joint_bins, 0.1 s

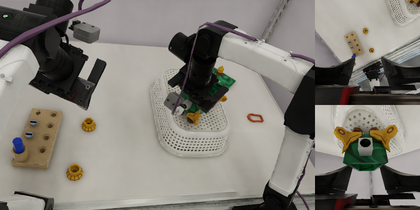R joints 39 106 100 -82 17 -90, 325 -147 177, 20 -21 -96, 78 63 2, 90. L joints -17 63 82 -75 6 10, 207 231 268, 50 -28 -82, -49 -87 0, 90. Camera -249 190 731, 66 -24 -71, -15 -97 19

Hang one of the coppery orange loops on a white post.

128 128 129 127 128 129 255 137 127 123 126 132 135 255
